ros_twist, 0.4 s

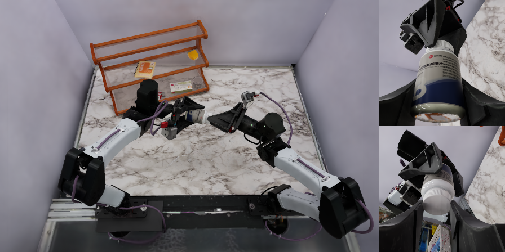R 244 -43 296, 46 88 12, 35 -6 -93, 39. L 266 -2 290, -25 -97 -5, -48 17 -86, 49. Camera -155 47 962, 49 -2 -87, -1 -100 1

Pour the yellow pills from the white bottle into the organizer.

right_twist: {linear: {x: 0.000, y: -0.002, z: -0.003}, angular: {x: 0.20, y: 0.77, z: 0.03}}
right_gripper: {position: 0.025}
left_twist: {linear: {x: 0.000, y: 0.000, z: 0.000}, angular: {x: 0.00, y: 0.01, z: 0.00}}
left_gripper: {position: 0.043}
